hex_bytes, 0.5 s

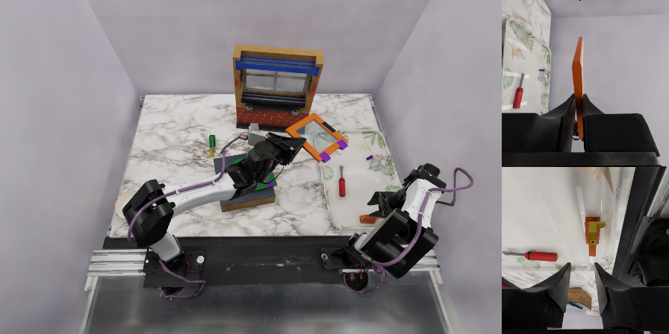R 430 864 322, -2 100 8, -9 7 -99, 34. L 155 664 472, 58 11 81, 10 -99 7, 10. Camera 949, 0 87 50, 100 0 0

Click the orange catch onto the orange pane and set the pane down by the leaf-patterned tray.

83A85A87274D83E80A982800800800800800800FFF
